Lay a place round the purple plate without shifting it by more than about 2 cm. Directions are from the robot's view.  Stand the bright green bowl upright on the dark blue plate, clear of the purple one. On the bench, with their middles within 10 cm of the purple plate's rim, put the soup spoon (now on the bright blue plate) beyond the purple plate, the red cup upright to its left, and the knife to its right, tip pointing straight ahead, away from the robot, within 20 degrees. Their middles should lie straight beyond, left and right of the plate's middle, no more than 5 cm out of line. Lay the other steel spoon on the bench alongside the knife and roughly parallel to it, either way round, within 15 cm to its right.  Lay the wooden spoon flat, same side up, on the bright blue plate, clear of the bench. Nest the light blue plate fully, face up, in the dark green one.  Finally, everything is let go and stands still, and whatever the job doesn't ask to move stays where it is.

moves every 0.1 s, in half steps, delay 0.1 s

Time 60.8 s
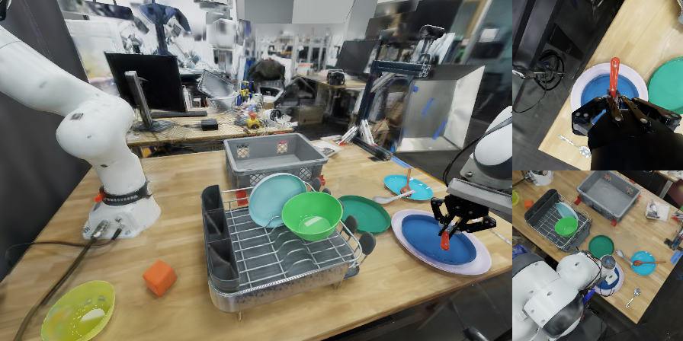C533 R633614348492599491426500567013e645451297

R498504501
R498504501
R500504503
R500504503
R501504502
R501504502
R501504502
R501504502
R501504502
R500504503
R500504503
R501502504
R501502504
R501500504
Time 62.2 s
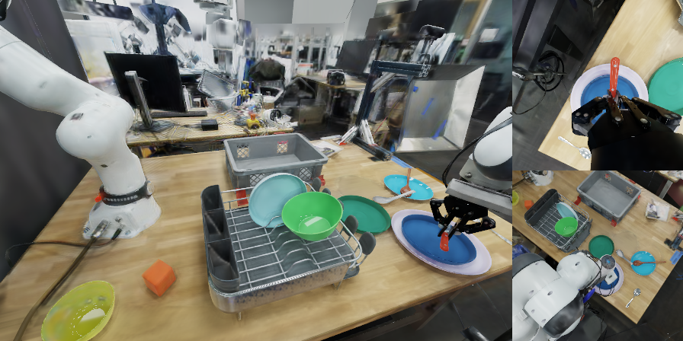C533 R632614348492599490426500567013e645451297

R501500504
R528500514503484500490
R555502521506468501490
R582502527507452500490
R596504529509444498490
R600504528508440497490
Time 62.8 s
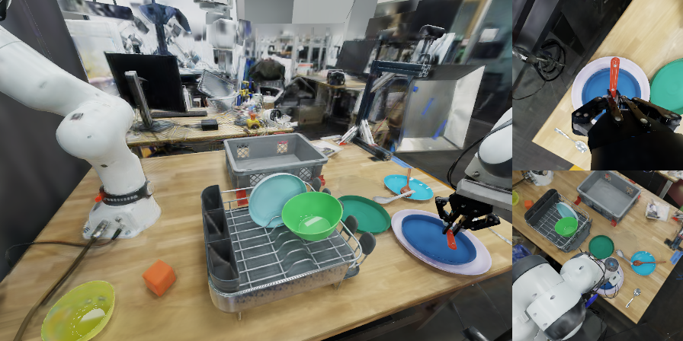C533 R637614350492599491420499560013e647451297

R599504526508438497490
R597504527508438497490
R597504527508438497490
R599504529508436497490
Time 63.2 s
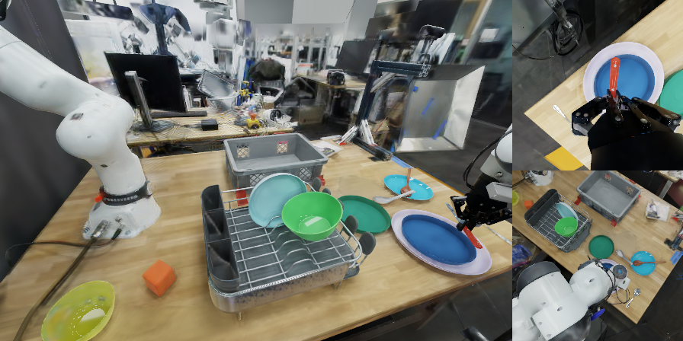C533 R653614354495600494406497533013e654452298

R599504529506436495490
R599504529506436495490
R596504529506436495490
R592516527508440497490
